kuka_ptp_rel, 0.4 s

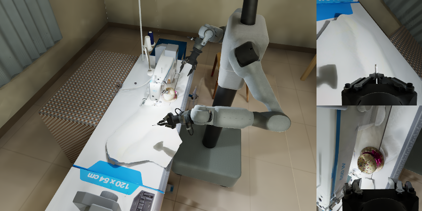R joints -46 46 -7 143 135 46 83, 297 -31 189, 34 41 -85, -86 -23 -45, 66. L joints 104 -61 -60 -121 -92 27 -23, 372 407 127, 81 0 -58, 46 -62 64, 5. Camera 171 1116 1068, 18 -66 -73, -96 -27 0

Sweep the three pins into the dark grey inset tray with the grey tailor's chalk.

R: PTP_REL {A1 0.33, A2 -0.27, A3 -0.34, A4 0.07, A5 0.41, A6 0.26, A7 -0.36}
R: GRIP(66.3)
L: PTP_REL {A1 -3.99, A2 7.59, A3 -3.50, A4 9.85, A5 -9.80, A6 -2.14, A7 -8.14}
L: GRIP(0.0)
